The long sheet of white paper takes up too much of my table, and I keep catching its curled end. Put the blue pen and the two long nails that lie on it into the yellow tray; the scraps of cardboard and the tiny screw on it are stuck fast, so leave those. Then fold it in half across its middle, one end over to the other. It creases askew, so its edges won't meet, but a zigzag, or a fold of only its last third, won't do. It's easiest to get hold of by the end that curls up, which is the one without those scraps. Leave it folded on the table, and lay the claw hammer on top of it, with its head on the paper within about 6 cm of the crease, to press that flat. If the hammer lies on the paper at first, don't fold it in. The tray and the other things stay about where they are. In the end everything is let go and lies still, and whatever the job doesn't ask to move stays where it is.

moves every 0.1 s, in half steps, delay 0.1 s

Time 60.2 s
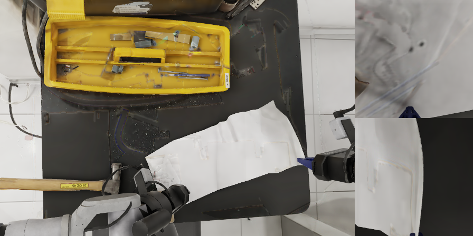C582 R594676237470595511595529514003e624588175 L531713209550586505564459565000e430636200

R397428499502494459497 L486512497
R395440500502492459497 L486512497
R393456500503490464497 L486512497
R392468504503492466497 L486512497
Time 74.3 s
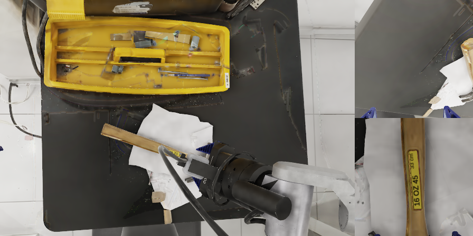C582 R531685237455588515532500595055e614587212 L425666242548587504565461565054e379564190

hold
hold
hold
hold
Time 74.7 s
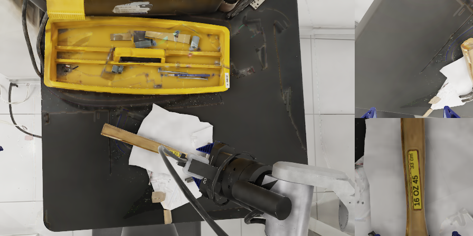C582 R531685237455588515532500595055e614587212 L425666242548587504565461565054e379564190

hold
hold
hold
hold
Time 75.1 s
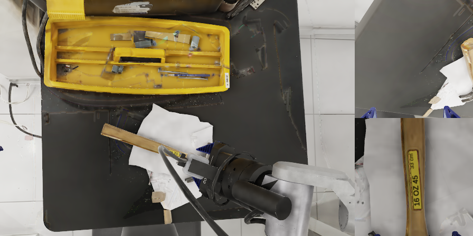C582 R531685237455588515532500595055e614587212 L425666242548587504565461565054e379564190

done
